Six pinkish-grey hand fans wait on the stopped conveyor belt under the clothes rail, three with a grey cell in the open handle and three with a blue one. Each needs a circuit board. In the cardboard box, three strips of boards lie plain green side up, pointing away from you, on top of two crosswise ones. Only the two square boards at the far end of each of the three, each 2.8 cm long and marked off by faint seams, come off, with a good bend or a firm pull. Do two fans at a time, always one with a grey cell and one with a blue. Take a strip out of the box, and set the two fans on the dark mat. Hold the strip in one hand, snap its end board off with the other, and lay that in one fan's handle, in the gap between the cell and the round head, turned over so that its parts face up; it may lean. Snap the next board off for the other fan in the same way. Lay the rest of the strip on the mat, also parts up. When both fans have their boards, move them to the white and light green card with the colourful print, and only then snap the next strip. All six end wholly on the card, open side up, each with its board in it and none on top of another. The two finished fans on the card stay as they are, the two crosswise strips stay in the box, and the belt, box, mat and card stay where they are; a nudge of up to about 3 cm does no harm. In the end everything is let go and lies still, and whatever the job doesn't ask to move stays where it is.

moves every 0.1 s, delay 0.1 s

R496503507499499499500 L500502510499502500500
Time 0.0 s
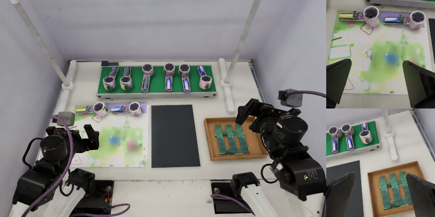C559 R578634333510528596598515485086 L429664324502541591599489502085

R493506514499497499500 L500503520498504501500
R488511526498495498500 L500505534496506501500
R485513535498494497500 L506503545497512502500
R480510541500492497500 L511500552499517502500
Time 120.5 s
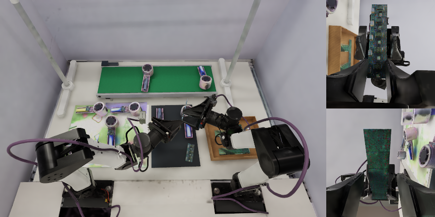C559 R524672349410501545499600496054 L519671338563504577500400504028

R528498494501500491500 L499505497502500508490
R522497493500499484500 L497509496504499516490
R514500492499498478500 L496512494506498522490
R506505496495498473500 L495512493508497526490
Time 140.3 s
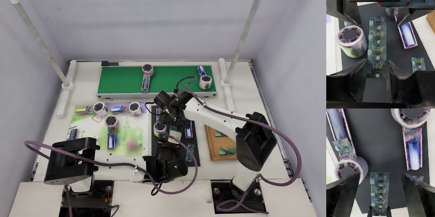C559 R515691349508590544598501479069 L511691327520529594598501478028

hold
R501500500500500500460
R500500500500500500460
R500500499500500500460
R500500499500500500468
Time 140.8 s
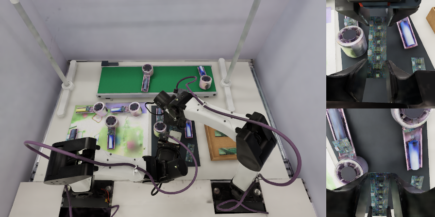C559 R515691349508590544598501479030 L511691327520529594598501478028

R501500500500500500472
R501500500500500500474
R501500500500500500474
R500500499500500500474
R500500499496500500490
R500500499493500501490
R500501499486500502490
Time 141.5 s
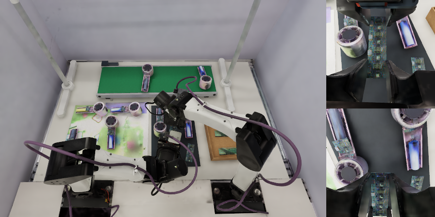C559 R515691349508590544598501479027 L511692327521529593598501478028

R499500498479499504490
R498500498474499506490
R498500498472498506490
R500498501476497505490
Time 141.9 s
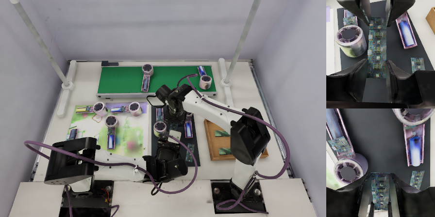C559 R516693349505597524597501477027 L511692327520529593598500479028

R501497504481496505490
R510498511491492503490
R518498512497488502490
R513495508499488502490
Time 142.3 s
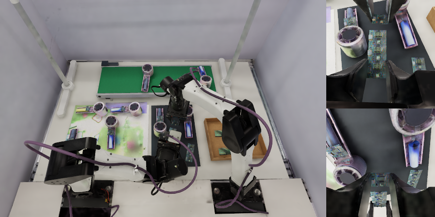C559 R518694353504599512597499477027 L511692327520529593598501478028

R515496506502486502490
R514496505504486503490
R516496505506486503490
R514491509508487504490
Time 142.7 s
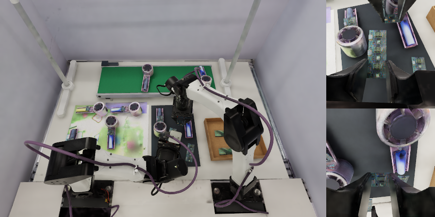C559 R524698353505599511599496487027 L511692327521529593598502478028

R510487512509489505490
R505486512509490504490
R504488510508491503490
R505489509507492503490
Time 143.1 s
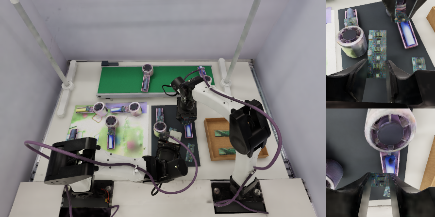C559 R528698355503599515600498495027 L511692327520529594598502478028

R506490509507493503490
R508489510507493503490
R506488510507494503490
R502487508506495503490
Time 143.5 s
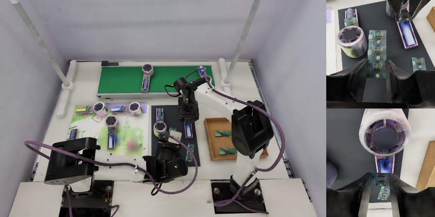C559 R531699355503598517600497500027 L511692327520529594598502478028

R499487507505496503490
R498487506505497503490
R498487505504497503490
R498487505504498503490
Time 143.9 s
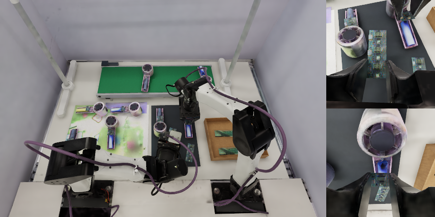C559 R531699356502598518600497502027 L511692327520529594598501478028

R498488504504498503490
R498491504503499503490
R498496503
hold
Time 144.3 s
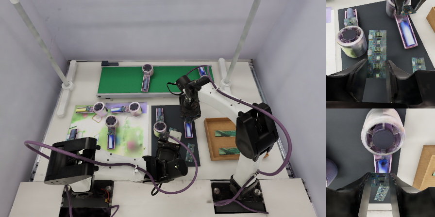C559 R531695357500597522600499504027 L511692327520529594598501478028

R498502499
R498502499
R498502499
R498502499
R498502499
R498502499
R499502499
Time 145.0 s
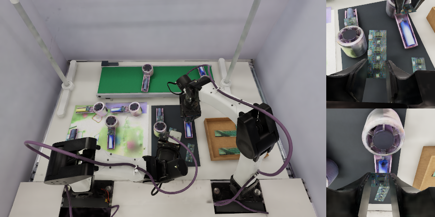C559 R531695357499597523600500504027 L511692327520529594598501478028

hold
hold
hold
R501505501 L503504495497500500490
R501508502 L505508490494500501490
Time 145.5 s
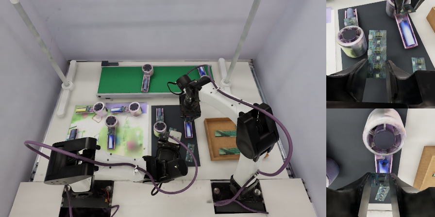C559 R531695357499597522600501504027 L511692327520529593598501479028

R502514503499501499490 L511516481491500502490
R504518503 L514524476489501503490
R505521503498502498490 L512532474487501505490
R505517502 L504531481489501506490
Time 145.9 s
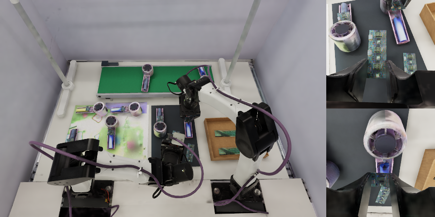C559 R531697358498597523600501503027 L515692322521533592598499479028

R503513502 L501529486491500504490
R503510502 L500527490493500503490
R503510502 L502527490494500503490
R504511501 L503525491495501502490
